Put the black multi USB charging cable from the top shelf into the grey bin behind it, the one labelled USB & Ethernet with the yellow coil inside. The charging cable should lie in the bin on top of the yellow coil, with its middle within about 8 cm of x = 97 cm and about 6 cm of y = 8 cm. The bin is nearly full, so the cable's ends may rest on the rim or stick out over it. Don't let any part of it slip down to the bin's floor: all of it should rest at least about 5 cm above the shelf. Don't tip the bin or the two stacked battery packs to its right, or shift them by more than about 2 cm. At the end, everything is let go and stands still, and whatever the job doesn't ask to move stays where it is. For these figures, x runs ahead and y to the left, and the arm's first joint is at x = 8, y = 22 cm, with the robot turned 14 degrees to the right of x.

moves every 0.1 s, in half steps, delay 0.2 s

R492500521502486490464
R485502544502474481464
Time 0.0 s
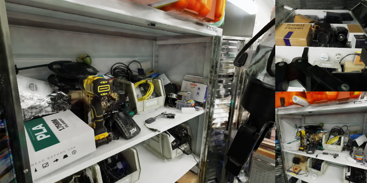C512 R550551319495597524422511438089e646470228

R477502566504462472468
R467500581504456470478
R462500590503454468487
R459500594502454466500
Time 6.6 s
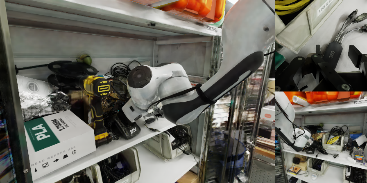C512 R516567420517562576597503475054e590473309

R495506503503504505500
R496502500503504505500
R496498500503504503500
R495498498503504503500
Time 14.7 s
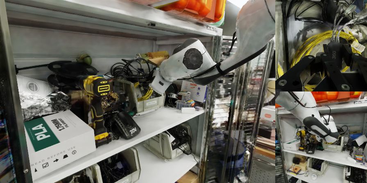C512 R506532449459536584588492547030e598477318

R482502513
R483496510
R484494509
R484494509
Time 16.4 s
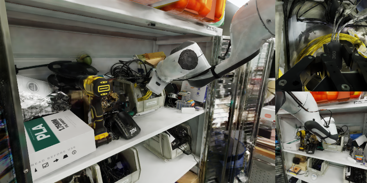C512 R503533451458536583588491548030e596480320

R501500497500500500506
hold
hold
hold
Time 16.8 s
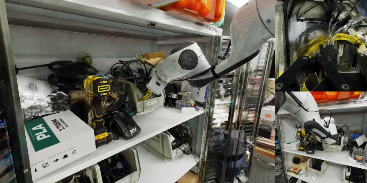C512 R503533451458536583588491548043e596480320

hold
hold
hold
hold
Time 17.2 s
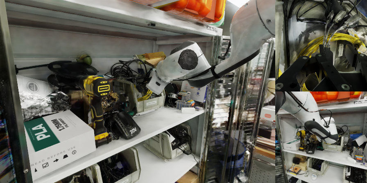C512 R503533451458536583588491548043e596480320

R510494482
R516490468
R531484444496504502500
R546478424495508504500
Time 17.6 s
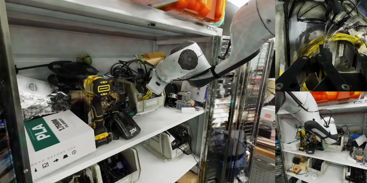C512 R503533450458536583587491548043e596478319

R547480430495508504500
R554480422495512504500
R558484420495514504500
R559488422495516504500
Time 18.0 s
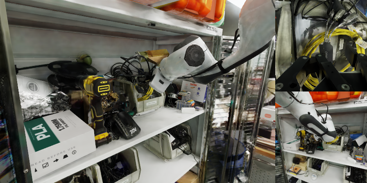C512 R506530441457537582587494548043e599472313

R549492440497516503500
R546492448497516503500
R542494457495516504500
R539496460495516504500
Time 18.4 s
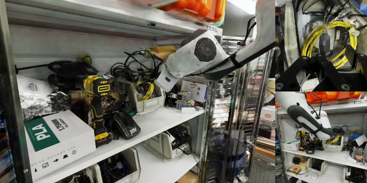C512 R510528433459539583589496546043e602467305

R534496464497514503500
R532498470498514501500
R529498476498512501500
R526498479500512500500
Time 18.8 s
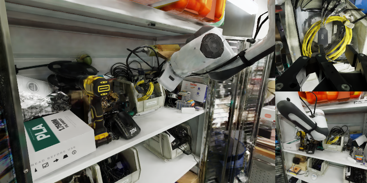C512 R514527427462541583591499542043e604463299

R524496480500510500500
R522496481500510500500
R519496485502510499500
R517496490502510499500
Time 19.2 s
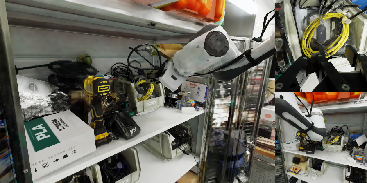C512 R516527424463541583591501541043e605462296

R515498495502508499500
R512498497502508499500
R511498499502506499500
R509498500502506499500
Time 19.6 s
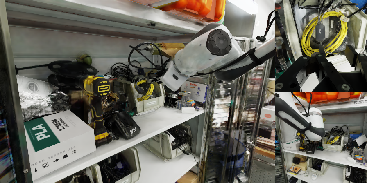C512 R517527422463542583592501540043e606461294

R506498499501506497500
R504498498
hold
hold
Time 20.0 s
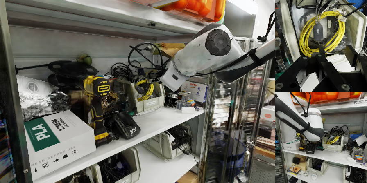C512 R518527422466541584593501537043e606461294

hold
hold
hold
hold
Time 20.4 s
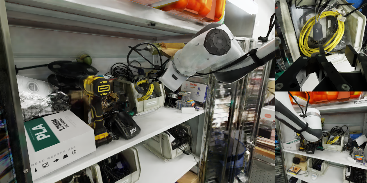C512 R518527422467541585593500537043e606460293

hold
hold
hold
hold
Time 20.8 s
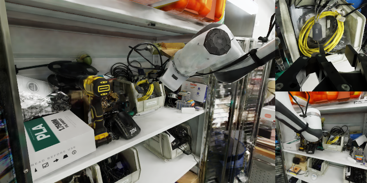C512 R518527422467541585593500536043e606460293

hold
hold
hold
hold
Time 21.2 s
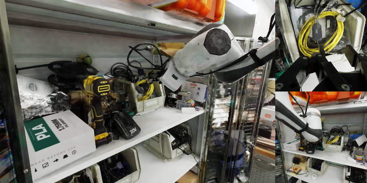C512 R518527422467541585593500536043e606460293

hold
hold
hold
hold
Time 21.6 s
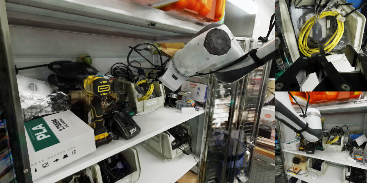C512 R518527422467541585593500536043e606460293

done
